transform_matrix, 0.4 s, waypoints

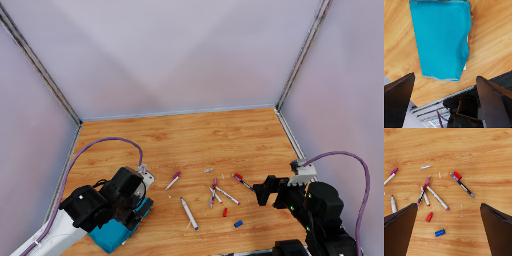R 194 -271 215, 90 16 -41, 6 -97 -25, 87. L 183 201 171, 43 -3 -90, -61 -75 -26, 87. Camera -46 -12 830, 64 -4 -77, -9 -100 -2
right matrix: 0.439 0.056 0.897 0.194 -0.200 -0.967 0.159 -0.271 0.876 -0.249 -0.413 0.215; gripper: 0.087
left matrix: 0.667 -0.611 0.426 0.183 -0.666 -0.746 -0.028 0.201 0.335 -0.265 -0.904 0.171; gripper: 0.087

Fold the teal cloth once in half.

right matrix: 0.438 0.057 0.897 0.194 -0.200 -0.967 0.159 -0.271 0.877 -0.249 -0.412 0.215
left matrix: 0.648 -0.647 0.402 0.184 -0.674 -0.733 -0.093 0.190 0.355 -0.210 -0.911 0.176
